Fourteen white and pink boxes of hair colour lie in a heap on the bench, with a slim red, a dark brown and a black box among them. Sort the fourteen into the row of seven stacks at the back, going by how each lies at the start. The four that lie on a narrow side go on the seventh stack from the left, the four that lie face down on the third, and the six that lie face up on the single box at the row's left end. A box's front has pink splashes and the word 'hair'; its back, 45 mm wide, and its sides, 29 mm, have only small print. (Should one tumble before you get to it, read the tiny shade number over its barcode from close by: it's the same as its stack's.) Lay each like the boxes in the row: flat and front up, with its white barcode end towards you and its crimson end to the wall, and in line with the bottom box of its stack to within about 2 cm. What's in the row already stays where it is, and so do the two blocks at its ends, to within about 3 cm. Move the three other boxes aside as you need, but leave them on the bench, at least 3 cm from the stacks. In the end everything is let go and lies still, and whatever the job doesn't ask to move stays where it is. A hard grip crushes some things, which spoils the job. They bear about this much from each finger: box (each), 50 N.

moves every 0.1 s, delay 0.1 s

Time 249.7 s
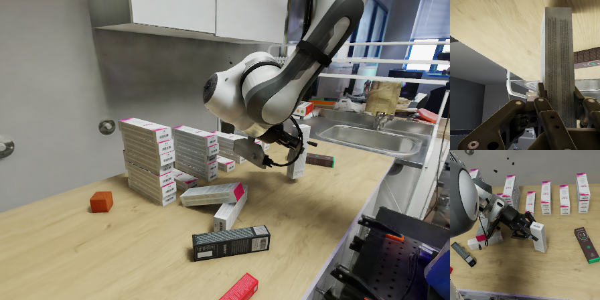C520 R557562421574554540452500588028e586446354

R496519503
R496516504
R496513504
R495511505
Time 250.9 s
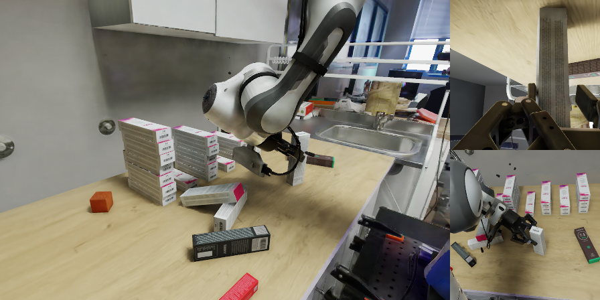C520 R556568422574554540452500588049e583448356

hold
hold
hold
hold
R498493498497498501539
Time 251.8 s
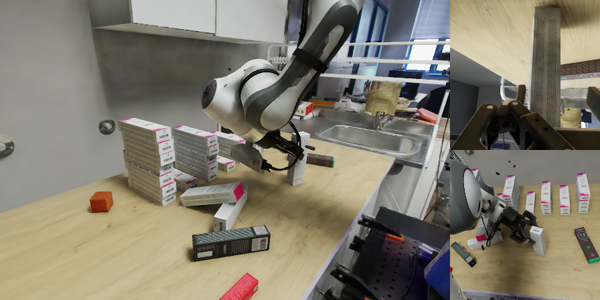C520 R553566423571558540447506585074e585446355

R504466493452479515510
R509470493449477516500
R510475493448476517500
R508484493448475517500
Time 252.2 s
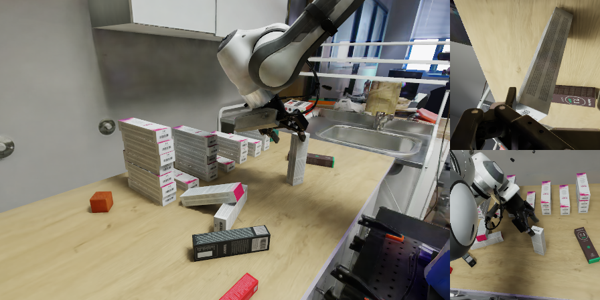C520 R552556424556580520430533563088e597441351

R505489494448475517500
R501496496448474517500
R500499497447475516500
R498505497446475516500
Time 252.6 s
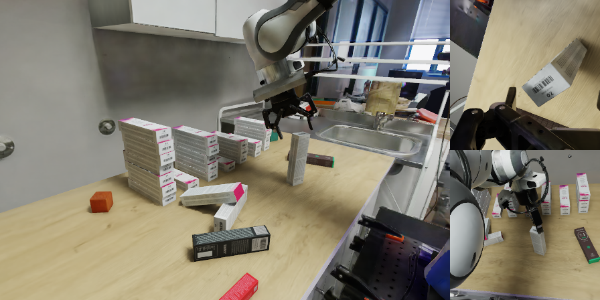C520 R556553424540591488412542523088e602440353

R496511499445475515500
R494516499445475515500
R493519499445476516500
R492521497450479515500
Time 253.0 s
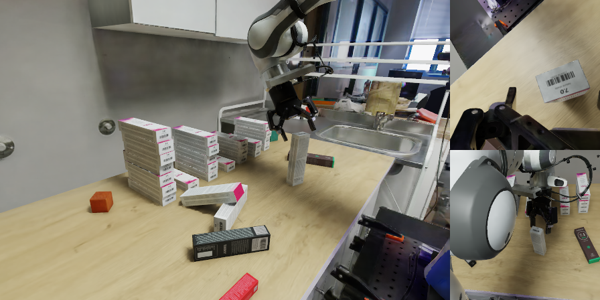C520 R558555423536581453407530480088e595447367

R491521496455482513500
R491519495467487510500
R490515495477492508500
R490506496486496506500
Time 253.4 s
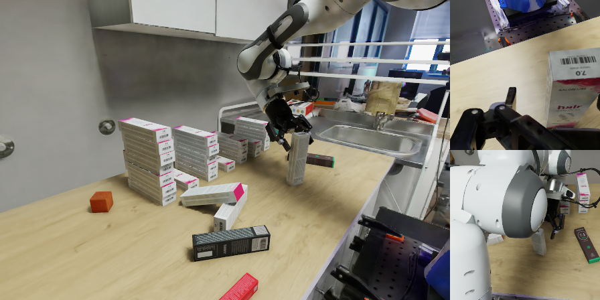C520 R560564422540561432411508455088e587461383

R490496496491499504500
R491490496494501503500
R492489496495502503500
R493490496495502503500
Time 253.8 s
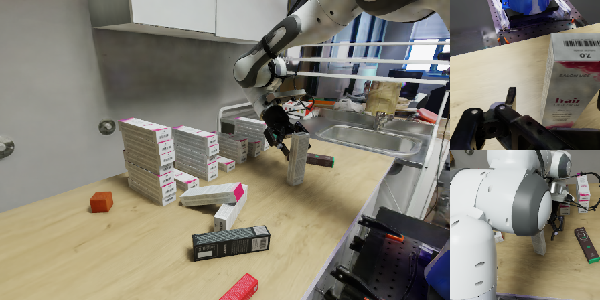C520 R559566422542558430413504451088e585465387

R494492495495502502500
R495494496497502502500
R497498498
R498500499
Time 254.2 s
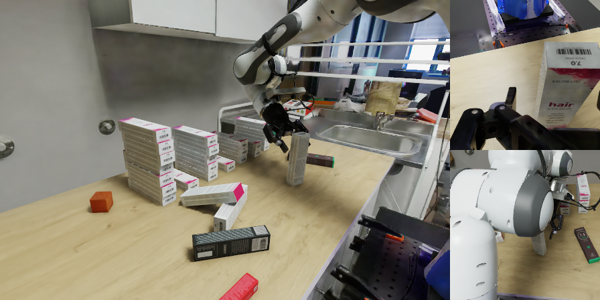C520 R557564421539556427412500453088e585465387

hold
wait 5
R500499497500498500500
R500498494
R501499493
